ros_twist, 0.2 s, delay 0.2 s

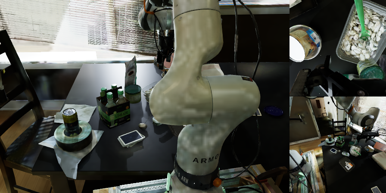R 689 -87 189, 4 1 -100, -80 60 -2, 88. Camera -491 229 772, 83 -15 -53, -18 -98 -1

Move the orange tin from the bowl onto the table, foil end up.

twist: {linear: {x: 0.065, y: -0.065, z: -0.013}, angular: {x: 0.09, y: -0.10, z: -1.16}}
gripper: {position: 0.088}
